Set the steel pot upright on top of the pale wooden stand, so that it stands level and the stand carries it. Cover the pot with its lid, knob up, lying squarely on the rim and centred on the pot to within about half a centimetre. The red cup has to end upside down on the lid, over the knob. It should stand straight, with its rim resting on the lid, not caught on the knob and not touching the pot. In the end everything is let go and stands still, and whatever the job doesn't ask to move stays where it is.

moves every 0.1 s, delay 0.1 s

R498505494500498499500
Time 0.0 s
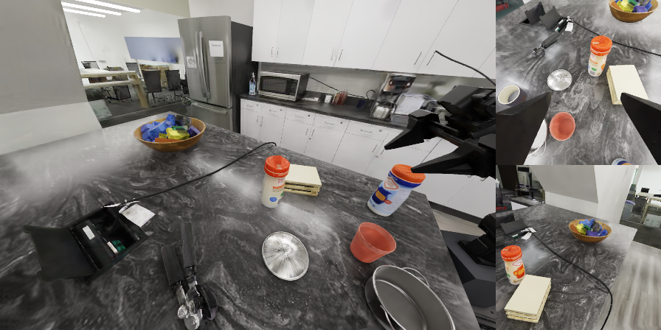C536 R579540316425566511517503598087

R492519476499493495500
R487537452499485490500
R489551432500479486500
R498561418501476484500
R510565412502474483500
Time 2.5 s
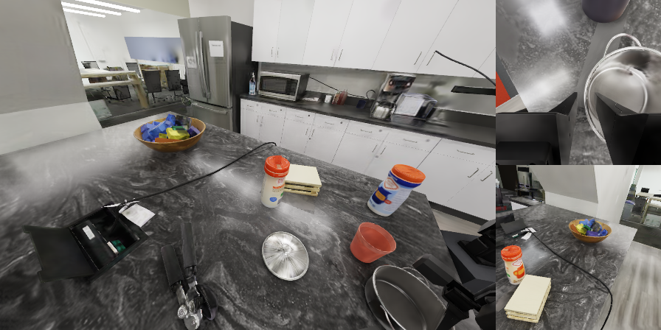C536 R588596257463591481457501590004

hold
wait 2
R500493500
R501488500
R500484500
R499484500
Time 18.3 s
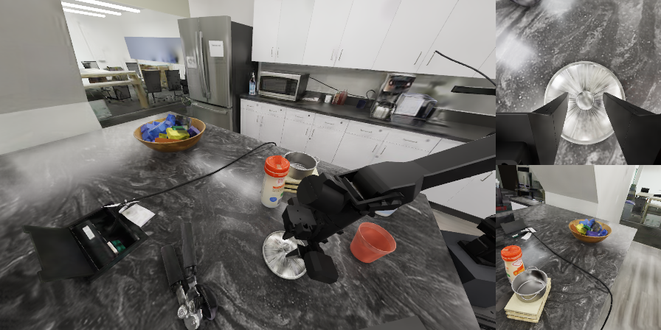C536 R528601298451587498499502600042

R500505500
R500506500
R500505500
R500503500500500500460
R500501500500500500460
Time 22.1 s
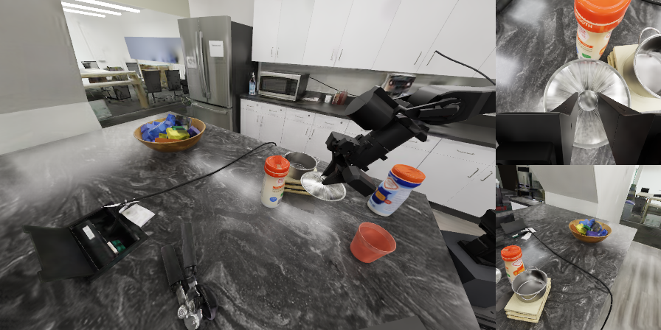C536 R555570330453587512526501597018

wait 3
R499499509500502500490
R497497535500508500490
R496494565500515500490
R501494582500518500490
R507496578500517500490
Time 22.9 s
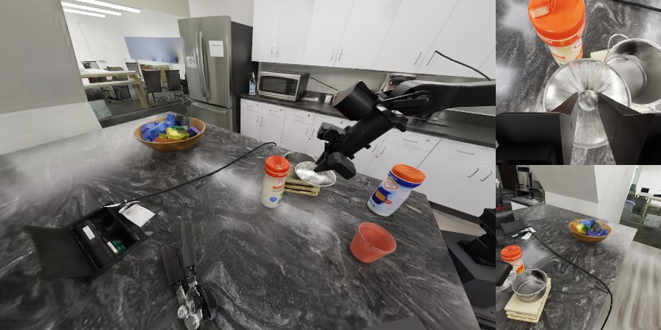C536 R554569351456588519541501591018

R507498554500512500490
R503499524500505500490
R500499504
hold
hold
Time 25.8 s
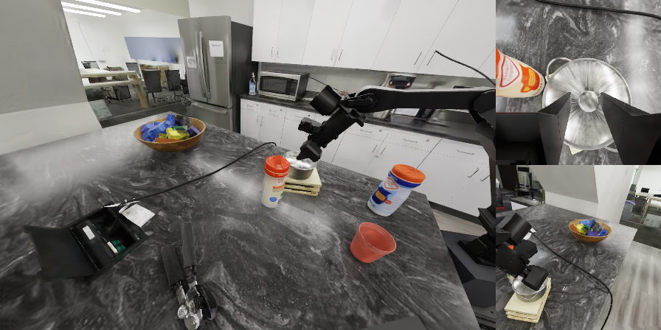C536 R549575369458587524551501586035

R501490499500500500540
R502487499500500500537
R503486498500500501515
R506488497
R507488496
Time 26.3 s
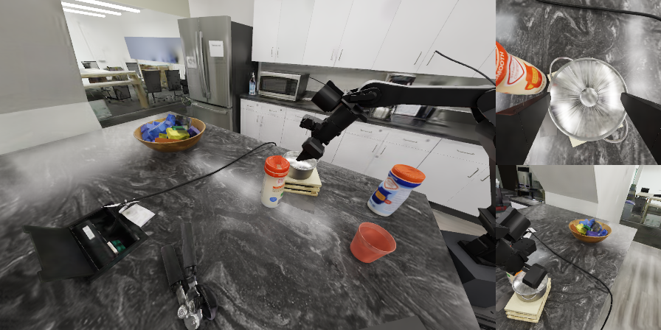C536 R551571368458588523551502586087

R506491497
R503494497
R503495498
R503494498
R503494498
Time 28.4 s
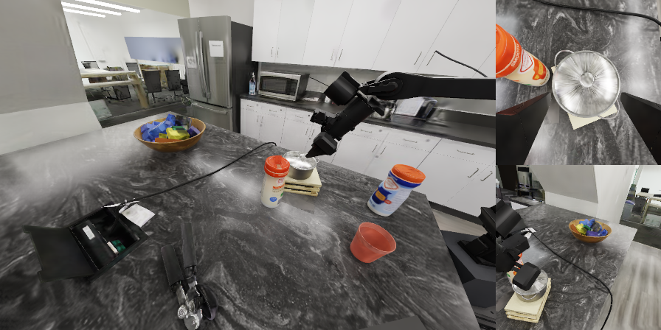C536 R556566365458588523551502586086

hold
R499500499
R498501497501499501500
R496502494502499503500
R493502489502497504500
R491503485503496505500
R491504482503495506500
R491505478504495507500
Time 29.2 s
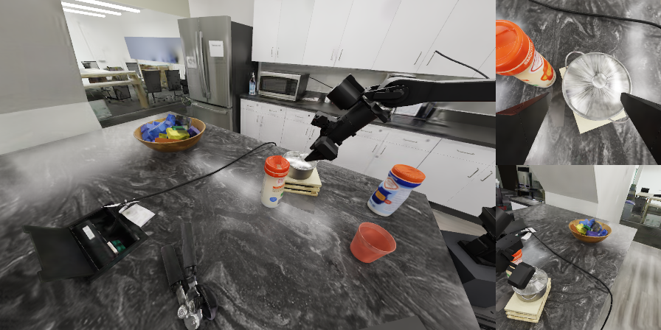C536 R553568359450583524546502589086

R492506475504494508500
R493507472504494509500
R496507468504493509500
R499508466504493510500
R502509464504492511500
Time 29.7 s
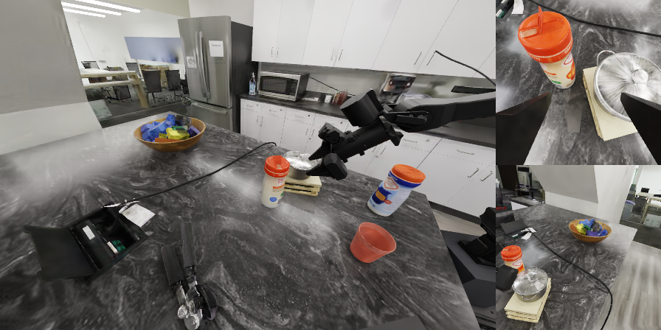C536 R550571344436573523535501593086

R505509463504492511500
R510509462503492511500
R514509462503492512500
R517510462503492512500
R520509463503492512500
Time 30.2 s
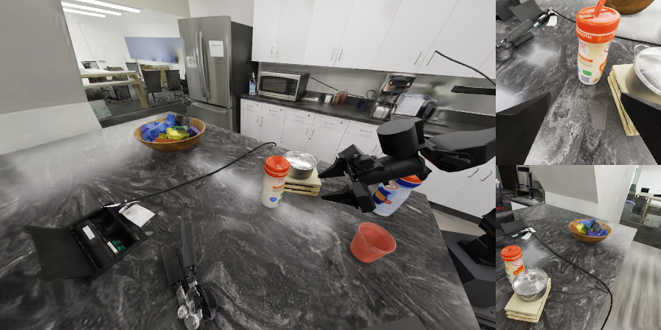C536 R556575326420557518522501597086

R524509464502492512500
R526508467502493511500
R528508470502493511500
R528507473501493510500
R529507477501494509500
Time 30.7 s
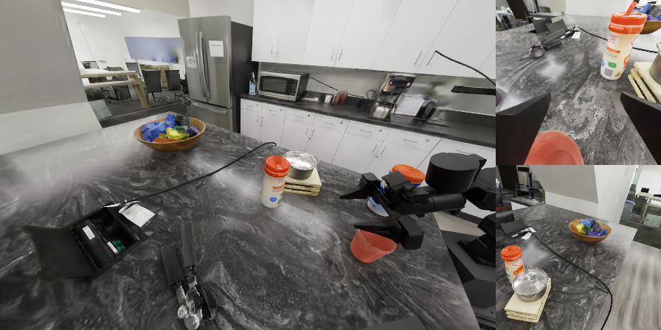C536 R569579310408539509510501600086

R527505479501494508500
R525505482500495508500
R522504486500496507500
R519504489500497505500
R513502492500498503500
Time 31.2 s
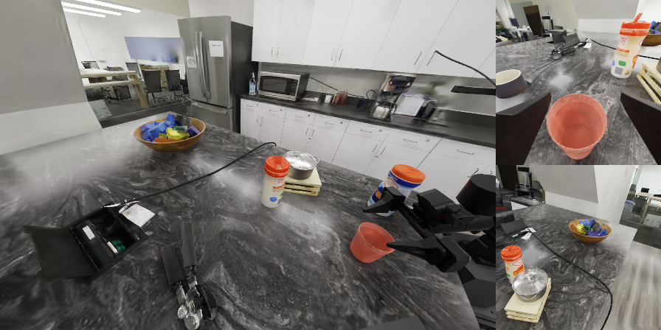C536 R581581301404528501501501600086

R507501495500498502500
R503500498
hold
hold
hold
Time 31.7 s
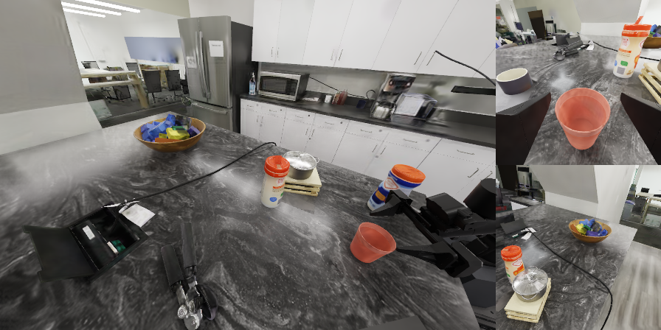C536 R583581300403526500500501600086

hold
R498506499
R497511498
R496513499
R496514499
R497514499
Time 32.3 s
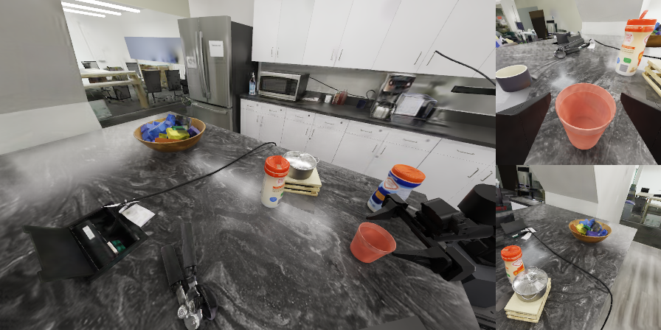C536 R582586300403526499500501600086

R498514500
R498515500
R498515500
R498514501
R498514500
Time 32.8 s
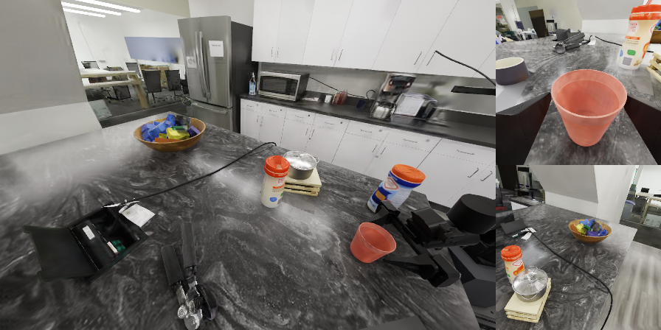C536 R581592299403526499500501600086

R499509500
R499503500500501500495
R500501501500501500495
R500500500500500500490
R500500501500500500490
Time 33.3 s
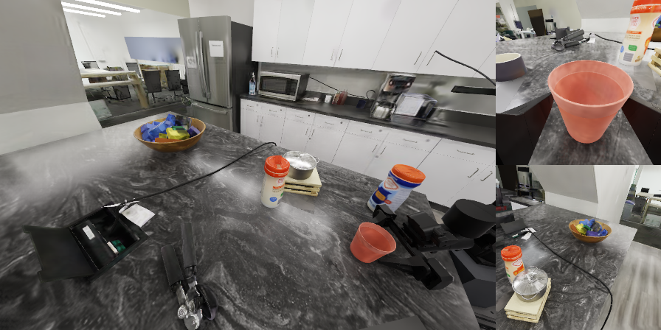C536 R580595300403526500500500600074

R500501501500500499490
R500500500500500500490
R500500500500500500495
R500500500500500500490
R500501500500500500495
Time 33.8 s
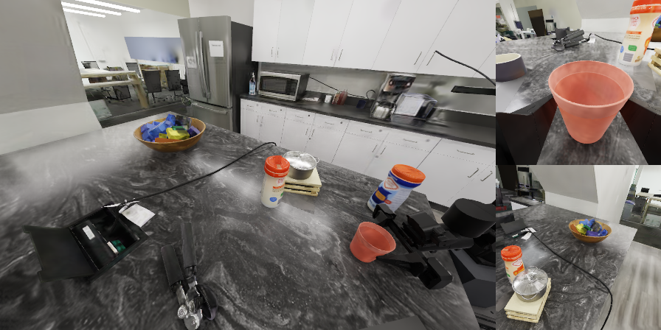C536 R580595300403526500500501600068

R500500500500500500495
R500494500500500500495
R500488500500500500505
R500486500
R499485500
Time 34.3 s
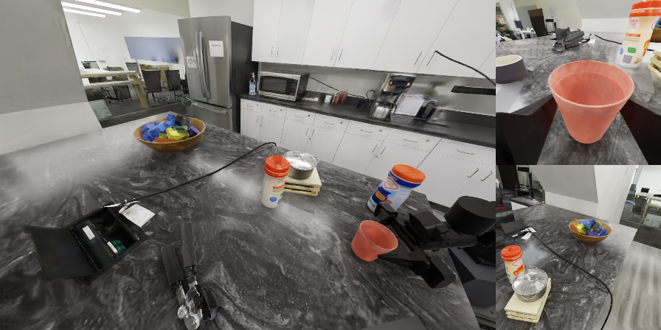C536 R580591300404526500500501600067

R500485500
R499484500
R500485500
R499485500
R499490500
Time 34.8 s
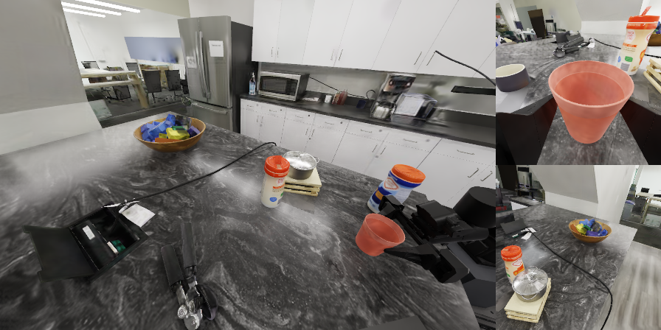C536 R580585300404526500500501600067

R499496500
hold
hold
hold
hold
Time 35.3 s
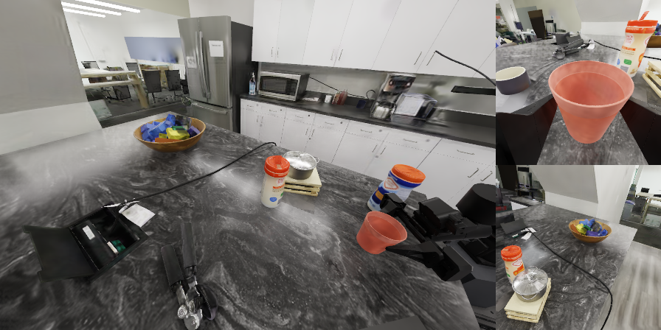C536 R580584300403526500500500600067

hold
R499499501502500500500
R498498502504500500500
R496497503506500501500
R495496505508500501500
R494496507510500500500
R493495508512501500500
R492494508514501500500
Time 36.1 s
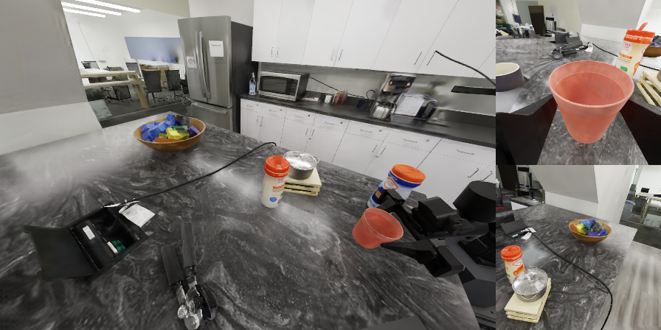C536 R577582302403525504500486599067

R491494509515501500500
R490494511516501499500
R490494513518501499500
R490493513520501499500
R489492514521501499500
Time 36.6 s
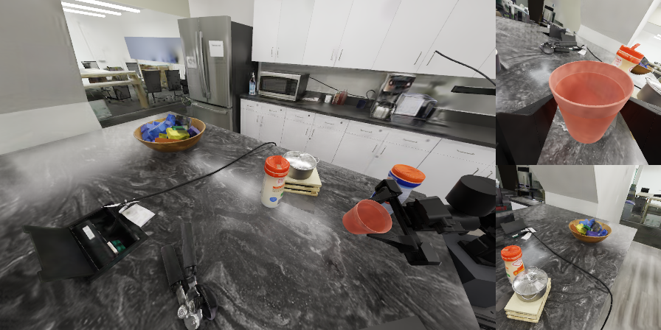C536 R573579307404524511500458591067

R488491515522501498500
R488491516523501497500
R489491517524502497500
R489491518524502496500
R488491519525502495500
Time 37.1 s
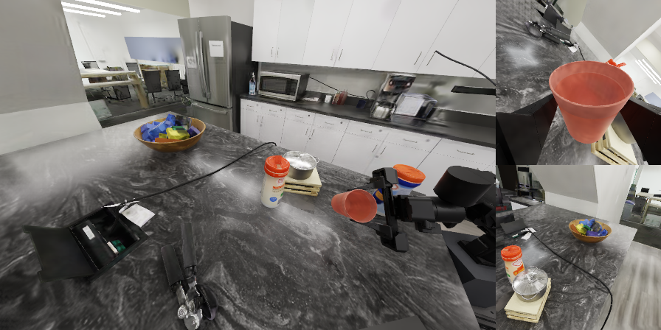C536 R567575315405521522499426567067

R488490519526502495500
R489489520526502494500
R489489521526503493500
R489489521526503493500
R490490521527503492500
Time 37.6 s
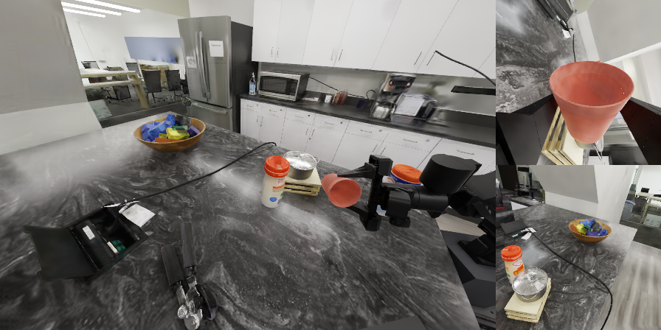C536 R561571325408519534491405529067

R490490522527503491500
R491489523527503491500
R492489522526503490500
R492489522526504489500
R492489523525504489500
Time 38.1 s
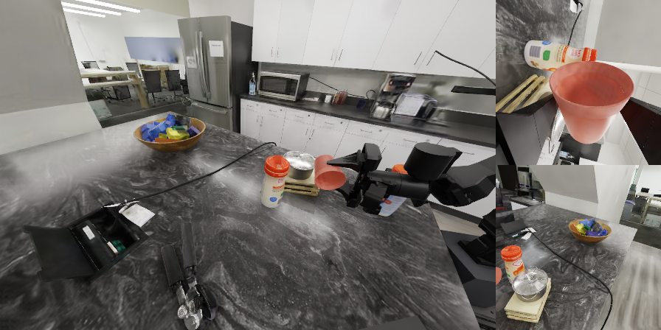C536 R556566336412516545475404485067

R493490522525504488500
R494490522524504488500
R495490522523504487500
R496490523522504487500
R496491522522504487500
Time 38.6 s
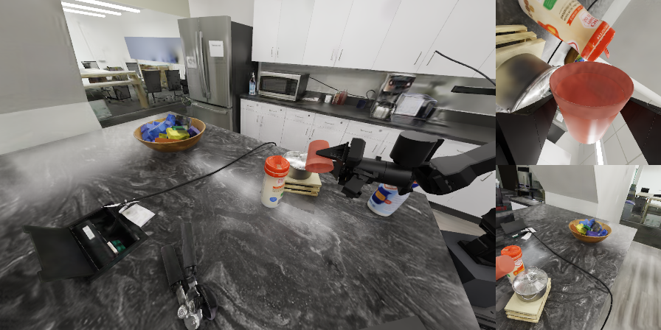C536 R553561348418513555455425451067

R496491520521504487500
R497491519520504488500
R497492519518504488500
R498493518517504487500
R498493517516504488500
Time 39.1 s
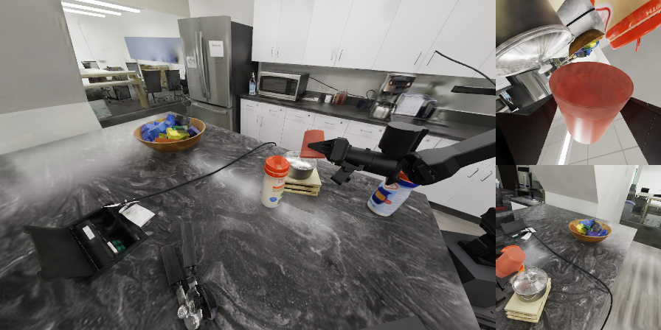C536 R552558358424510564439456434067

R499494516515504488500
R499494515514503489500
R499493513513503490500
R500495513511503491500
R501496512509503492500
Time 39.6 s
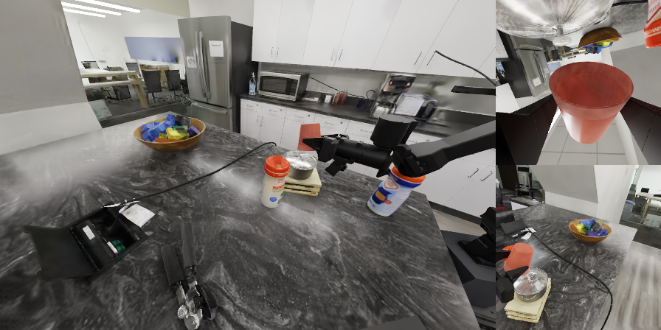C536 R552555365429508570430484430067

R500497510508502492500
R499497507507502493500
R500497506506502495500
R500498504504501497500
R501499503
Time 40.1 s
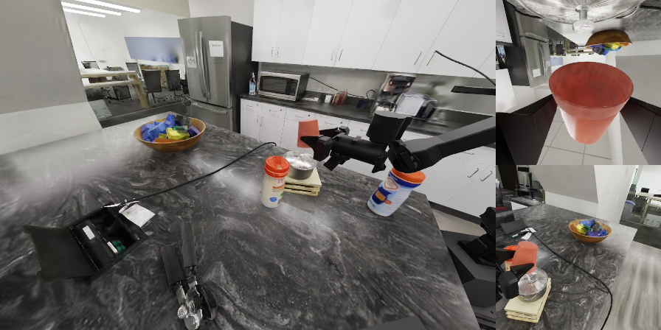C536 R552553369431507572428499431067

hold
hold
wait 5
R498505501500500500509
R497511503
R496514504
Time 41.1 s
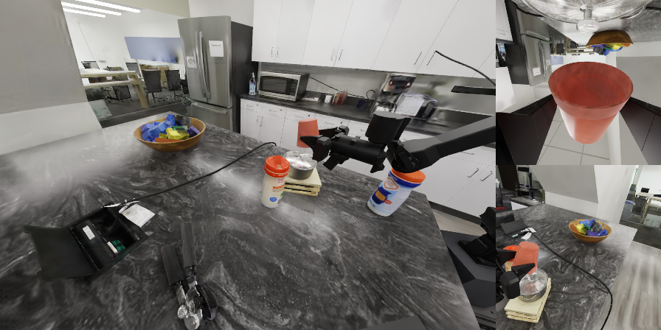C536 R551555370431507572427499431069

R497513504
R499508503500500499509
R499506502
R497508502
R498508502
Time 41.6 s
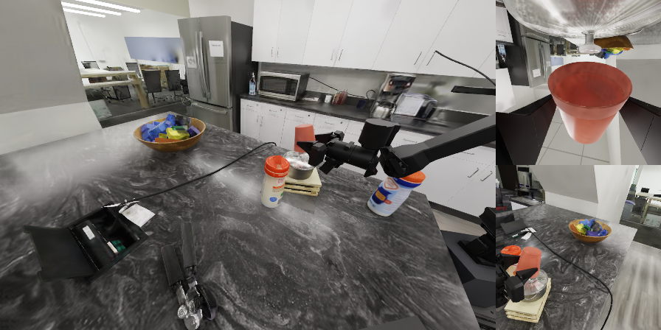C536 R550560371431508572427499431069

R499507502
R499507502
R498509502
R499506501
R500505500
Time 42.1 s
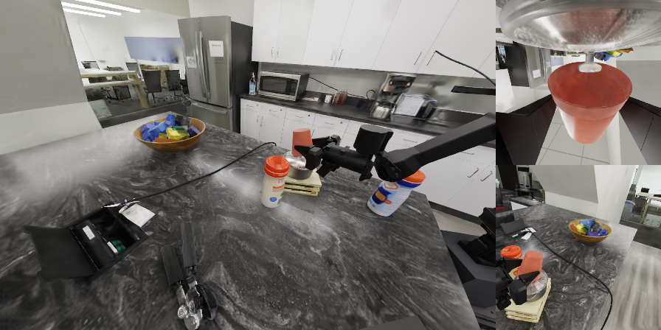C536 R550564372431508572427499431069

R500505501
R500506501
R500506500
R500504500
R500504500
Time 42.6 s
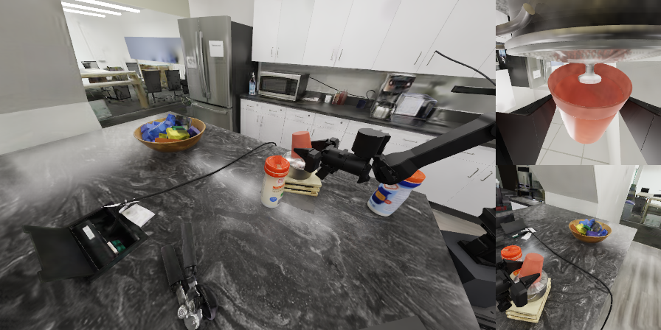C536 R550566372431508572427499431069

R501505499
R501504499
R501505499
R501504499
R501505498
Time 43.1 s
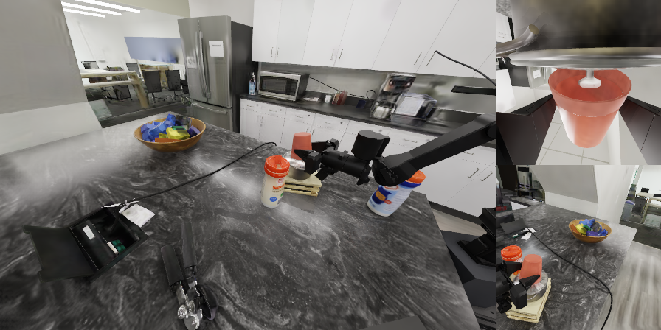C536 R550568372431507572427499431069

R501504498
R502504499
R502506498
R502505499
R501504499
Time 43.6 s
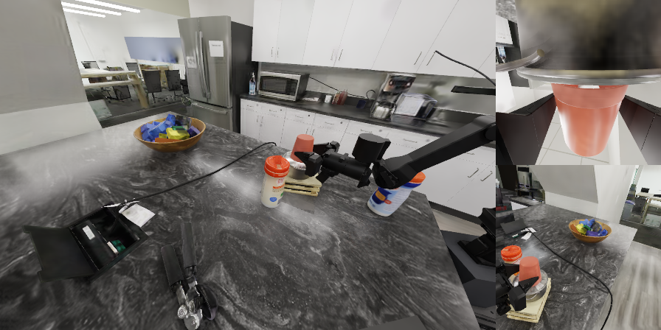C536 R551569371431507572428499431069

R501504499
R501503500
R500503500
R500502499500500500517
R500502500500500500517
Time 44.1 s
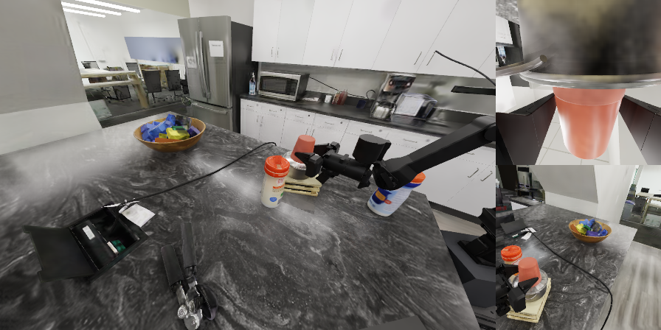C536 R551570371431507572428499431077

R500502500500500499509
hold
hold
hold
hold
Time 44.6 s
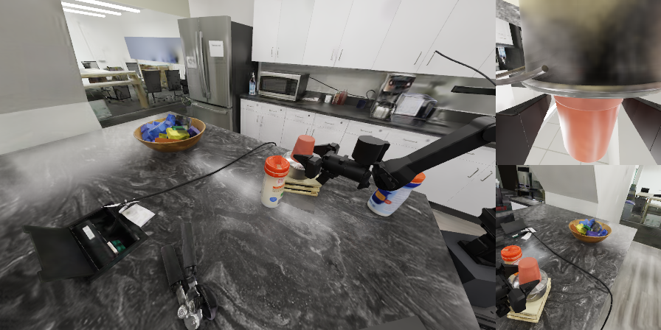C536 R551570371431507572428500431086

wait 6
R504495496
R513485486500498500500
R523475475500496500500
R530472469500495500500
R531478471500496500500
R522487480
